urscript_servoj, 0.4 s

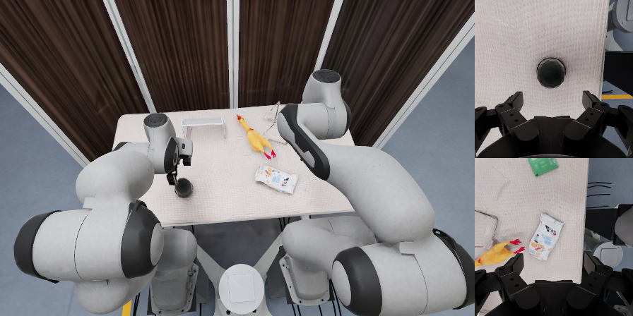R joints 1 -41 0 -153 0 112 45, 327 -242 313, -1 0 -100, -100 -2 1, 85. L joints -2 -26 -2 -166 -1 139 43, 334 227 171, 0 1 -100, -100 2 0, 85. Camera -192 21 1113, 52 -4 -85, -7 -100 0
servoj([0.0189, -0.7136, -0.0019, -2.6769, 0.0012, 1.9533, 0.7861]) # right
rq_move(0) # right
servoj([-0.0272, -0.4489, -0.0420, -2.8907, -0.0202, 2.4343, 0.7495]) # left
rq_move(0) # left

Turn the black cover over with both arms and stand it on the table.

servoj([-0.0341, -0.3111, -0.0489, -2.9168, -0.0351, 2.6075, 0.7397]) # left
